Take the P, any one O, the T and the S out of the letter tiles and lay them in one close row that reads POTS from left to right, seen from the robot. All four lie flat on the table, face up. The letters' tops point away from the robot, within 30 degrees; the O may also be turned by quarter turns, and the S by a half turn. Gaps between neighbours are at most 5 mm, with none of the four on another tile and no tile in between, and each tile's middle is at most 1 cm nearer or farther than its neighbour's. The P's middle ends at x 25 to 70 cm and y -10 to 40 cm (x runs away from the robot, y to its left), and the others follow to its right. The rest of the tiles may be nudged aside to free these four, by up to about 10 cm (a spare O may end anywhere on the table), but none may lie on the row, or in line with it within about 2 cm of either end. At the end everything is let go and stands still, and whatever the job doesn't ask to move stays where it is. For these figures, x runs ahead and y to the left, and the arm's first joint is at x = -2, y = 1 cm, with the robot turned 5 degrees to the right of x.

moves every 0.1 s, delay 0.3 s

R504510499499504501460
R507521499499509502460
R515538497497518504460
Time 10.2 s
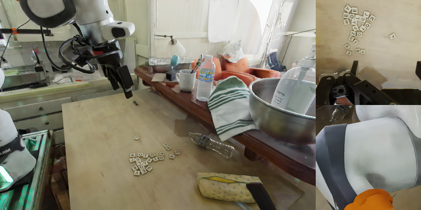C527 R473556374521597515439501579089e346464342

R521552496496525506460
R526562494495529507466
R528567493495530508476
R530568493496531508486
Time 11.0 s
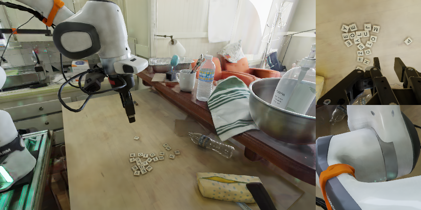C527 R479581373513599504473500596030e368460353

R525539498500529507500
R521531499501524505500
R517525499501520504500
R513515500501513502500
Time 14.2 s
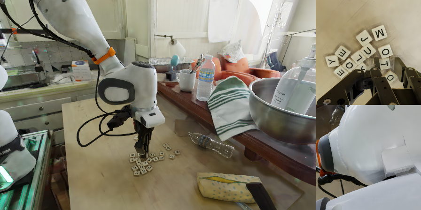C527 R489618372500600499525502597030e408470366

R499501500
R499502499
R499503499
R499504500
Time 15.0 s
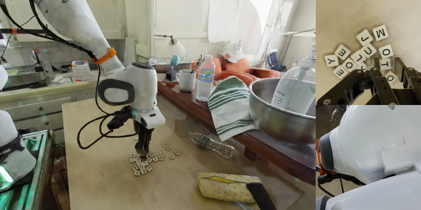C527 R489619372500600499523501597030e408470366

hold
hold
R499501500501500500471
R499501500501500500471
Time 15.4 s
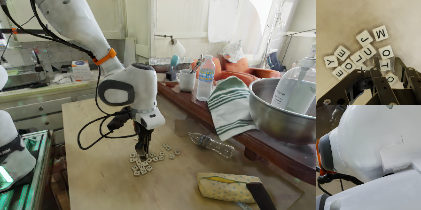C527 R489620372500600499523501597030e408470367

R499501499500500500474
R499501499500500500483
R499500500500500500483
R499500500500500500483
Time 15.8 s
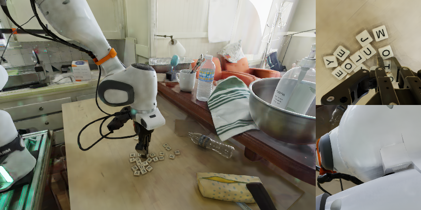C527 R489620372500600500523500597017e408470366

R499493500
R499486500
R493478510500512500490
R488471520500524500490
R476470536500539501490
R474475533499534502490
R468478539499540502490
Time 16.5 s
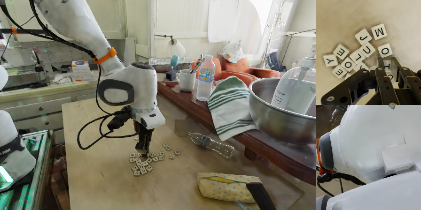C527 R490617373501600501531499595017e406469367

R473484526499532502490
R469487532499539503490
R474489523498532503490
R470490532498539503490
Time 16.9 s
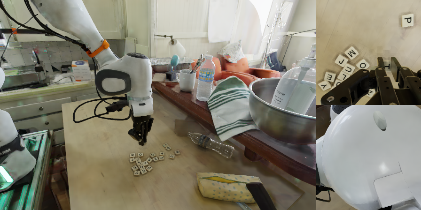C527 R484612385502600502562498578017e401467368

R475490524498532502490
R469492535498523502490
R464493544498514502490
R461497552498509502490
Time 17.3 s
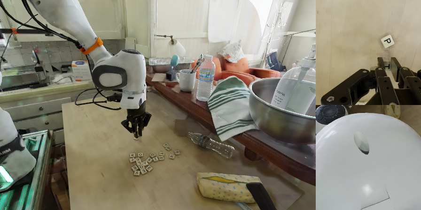C527 R479612395501600501585498553017e397465369

R460500554499506501490
R466504545498504501490
R473507534498503500490
R484512520498503499490
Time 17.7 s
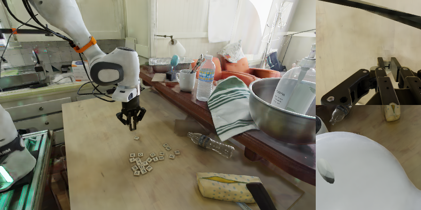C527 R470612410500600501590500544017e395465372

R491517510499503499490
R496517503499503499490
R498516501498503500490
R498512501499503500490
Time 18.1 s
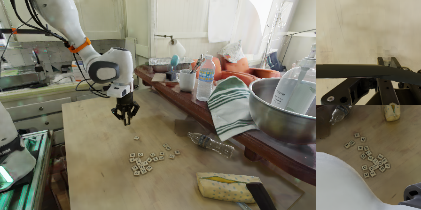C527 R464614419500600501590500544017e394465375

R499508502499503500490
R500504503
R499501504
R500500504
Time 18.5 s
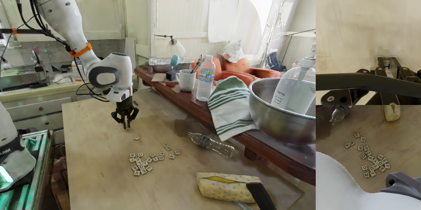C527 R463619418500600501590500544017e397467377

R500499504
R500499504
R500499504
R500499503
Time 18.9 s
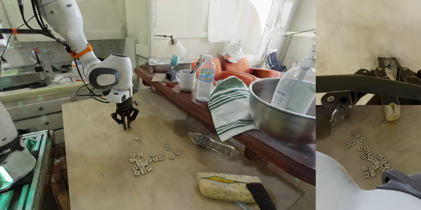C527 R463619418500600500590500544017e397467378

hold
hold
R501500498
R501500497
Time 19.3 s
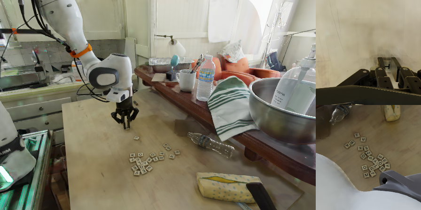C527 R463619419500600501591500542017e397467378

R500501498
hold
hold
hold
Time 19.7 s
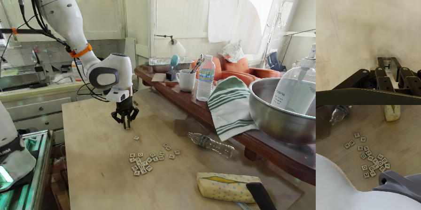C527 R463619419500600501591500541017e397467378

hold
hold
R500499500500497500490
R499499500500494500490
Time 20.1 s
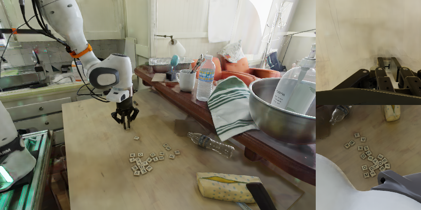C527 R463619419500600500591500542017e397467378

R499499500500492500490
R499499500500490501490
R499499500500492501490
R499499500500494501490
R499499500500495501490
R499500499500496501490
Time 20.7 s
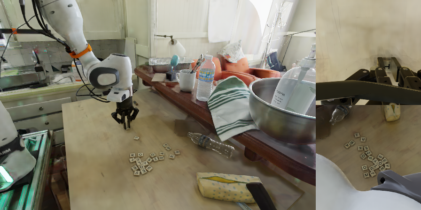C527 R463619419500600500588500547017e397467378

R499500499500496501490
hold
hold
hold
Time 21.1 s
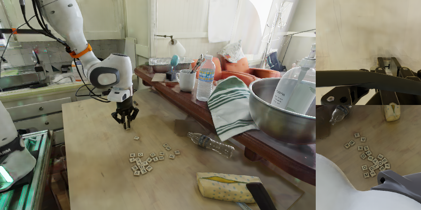C527 R463619419500600499587500549017e397467378

hold
hold
R500500500501501500514
R500500500501501500513
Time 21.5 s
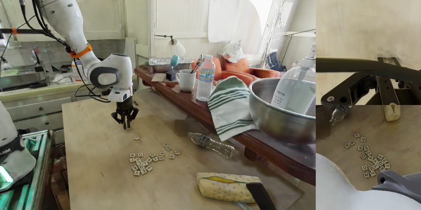C527 R463619419500600499586501551017e397467378

R499499501501501500513
R499499501501501500505
R499493501
R500486500
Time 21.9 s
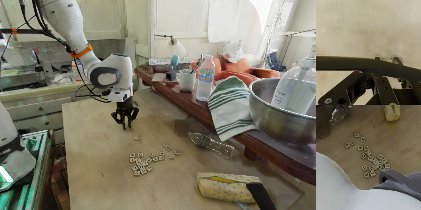C527 R463619419499600499586501550030e397467378

R506479489500491500500
R511473479500481500500
R519473462500468500500
R525475449500458499500
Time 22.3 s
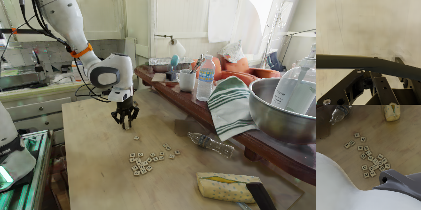C527 R463618419499600500586501552030e397467377

R529481441500452499500
R529486438500449499500
R529491439499448500500
R529494441499447500500
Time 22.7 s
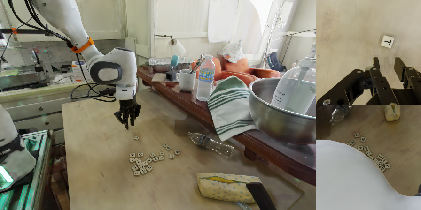C527 R471612407499600501561500579030e395465372

R530497443499447500500
R532500444499447500500
R532505445499447500500
R533510446499447500500
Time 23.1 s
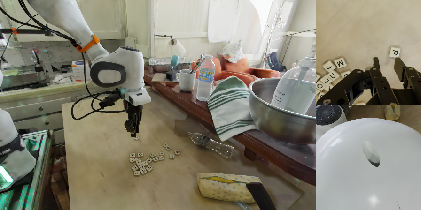C527 R479609388500600500512500599030e396465367

R529513454499450501500
R525515462499453501500
R519517475500463501500
R514519485500472500500
